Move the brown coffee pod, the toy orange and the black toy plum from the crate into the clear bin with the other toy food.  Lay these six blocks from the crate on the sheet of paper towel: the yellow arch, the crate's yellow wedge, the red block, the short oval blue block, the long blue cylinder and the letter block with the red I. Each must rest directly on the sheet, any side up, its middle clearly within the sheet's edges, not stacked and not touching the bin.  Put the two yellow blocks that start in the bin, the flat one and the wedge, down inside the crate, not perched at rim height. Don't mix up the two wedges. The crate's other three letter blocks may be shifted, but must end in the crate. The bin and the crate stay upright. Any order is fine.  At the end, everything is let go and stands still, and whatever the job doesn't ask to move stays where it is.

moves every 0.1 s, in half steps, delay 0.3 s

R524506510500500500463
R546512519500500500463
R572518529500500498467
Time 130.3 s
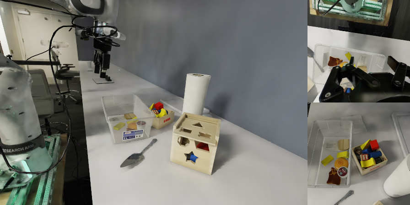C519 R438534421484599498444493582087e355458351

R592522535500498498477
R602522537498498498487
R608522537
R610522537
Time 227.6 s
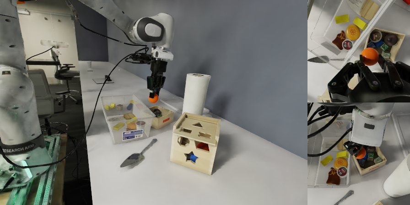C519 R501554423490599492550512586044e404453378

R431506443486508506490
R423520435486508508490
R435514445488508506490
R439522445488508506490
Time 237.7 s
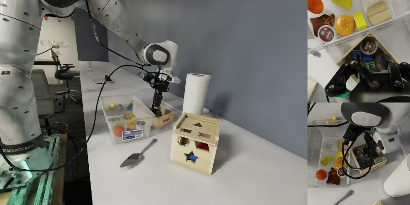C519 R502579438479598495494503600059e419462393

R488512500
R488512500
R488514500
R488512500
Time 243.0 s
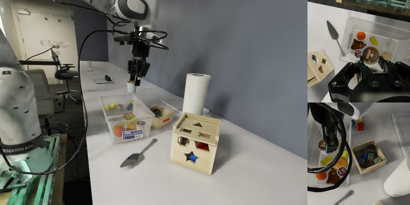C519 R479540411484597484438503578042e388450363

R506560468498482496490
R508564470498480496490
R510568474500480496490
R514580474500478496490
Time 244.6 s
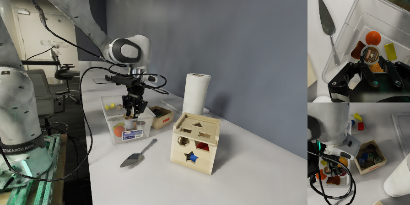C519 R477577403489598482423503563042e394451367

R518518488
R518512490
R518506490
R518500490
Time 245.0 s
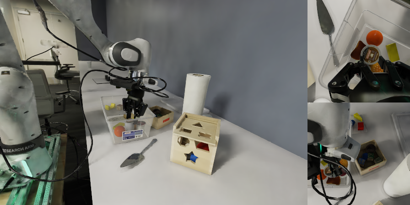C519 R478580403489598482423503563042e396451369

R518500490
R518498490
R516498492
R512498496
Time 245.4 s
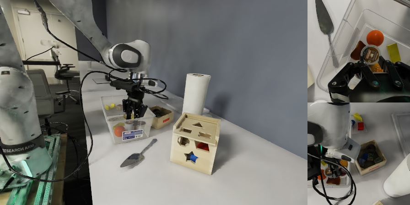C519 R478581402489598482423503563042e396451369

R510498500
R506498504
R504500504
hold
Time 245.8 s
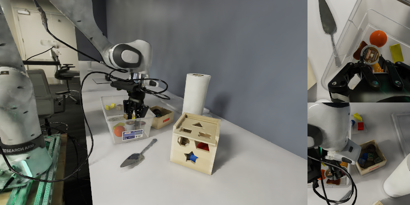C519 R479581401490598481422504563042e396451369

hold
hold
hold
hold
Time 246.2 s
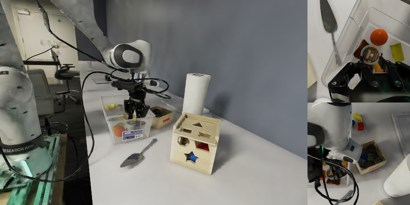C519 R480582402490598481422504562042e397451370

R498498500500500500517
R498498500500500500517
R498498500500500500517
R498498500500500500511
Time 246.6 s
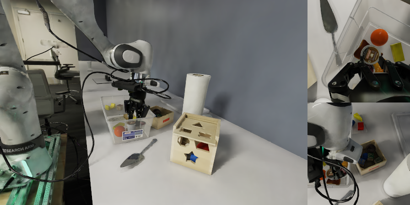C519 R480582401490598481422504562042e397451370

R496474498
R492450498
R498412504504490500500
R502384508508480500500
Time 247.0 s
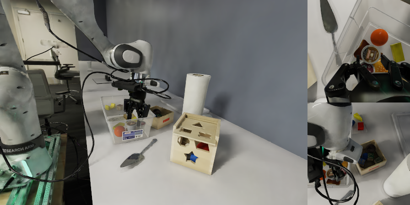C519 R480581401490598481422504562060e397451370

R520374524514468498500
R534378538518460498500
R541406554518458500500
R545432567516460502500
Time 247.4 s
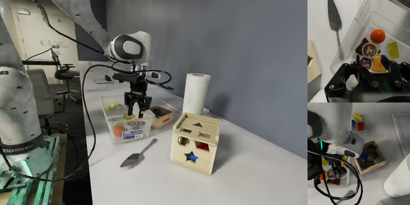C519 R482571403492598482418504558060e393451367

R541458568514466504500
R545482573512466506500
R551498577512466506500
R551506575512468506500
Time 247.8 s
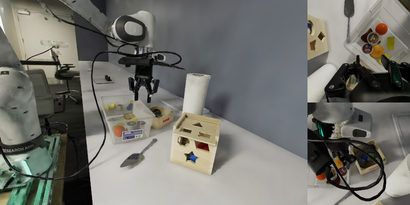C519 R490556409499599489408504540060e390451364

R555522579514468504500
R557536581516466502500
R553540577514470500500
R547554573514468500500
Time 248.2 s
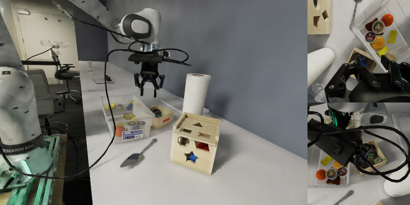C519 R496553419500600495403501524060e395451369

R541564572514468500500
R535564566514470500500
R529566558510480500500
R521562550508488500500
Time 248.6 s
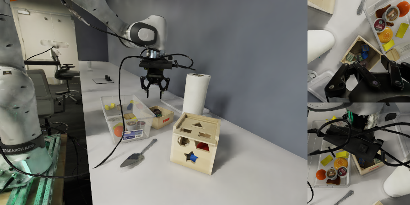C519 R503559429500600501400500507060e402453376

R517554544506496500500
R512546540
R510536536
R508530530
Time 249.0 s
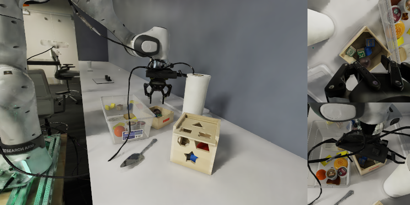C519 R506569435499600504400499496060e408455383

R506524526
R506522524
R506520524
R504522524
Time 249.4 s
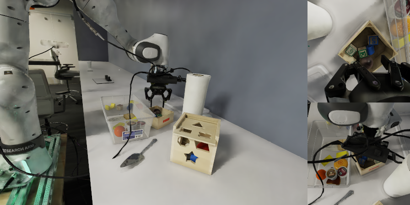C519 R507574438499600505400499496060e411457386

R504522524
R504518522
R504512518
R504506516
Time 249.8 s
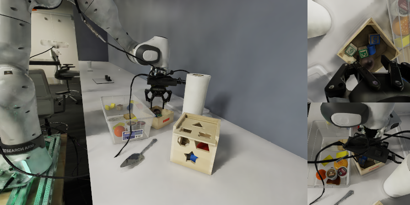C519 R507577440499600505400499496060e412458388

R504504516
R504502516
R502504516
R502504512
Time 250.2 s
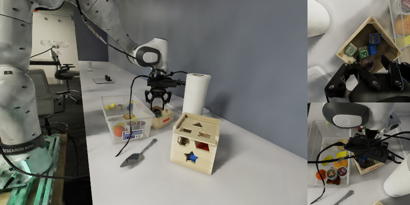C519 R507578440499600505400499496060e413458389

R502504506
hold
hold
hold
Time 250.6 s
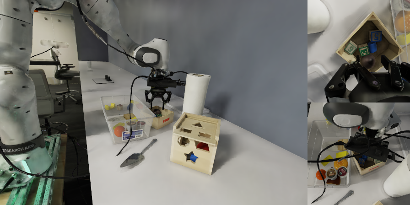C519 R507578442499600506400499496060e413458389

hold
hold
hold
hold
